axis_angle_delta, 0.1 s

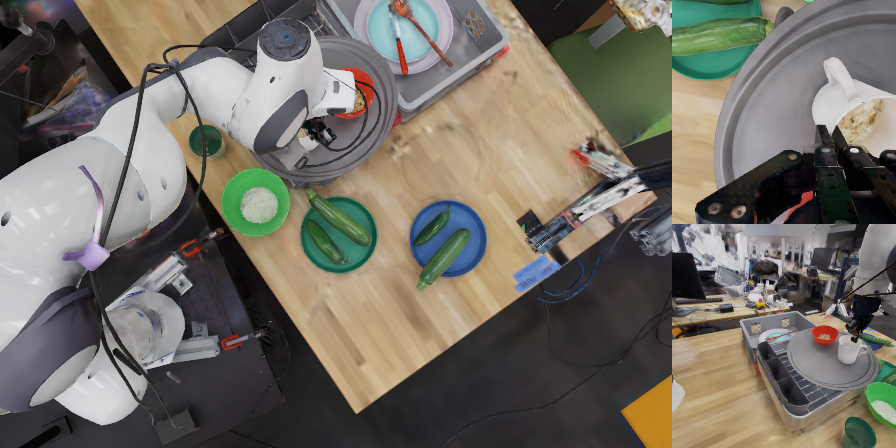R 498 207 213, 1 -12 -99, -32 94 -11, 4. Camera 438 -36 1140, 3 6 -100, 90 -43 0

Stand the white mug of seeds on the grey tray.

position: 0.0 0.1 -0.1; rotation: 0.61 -0.77 0.16 0.8; gripper: 0.3
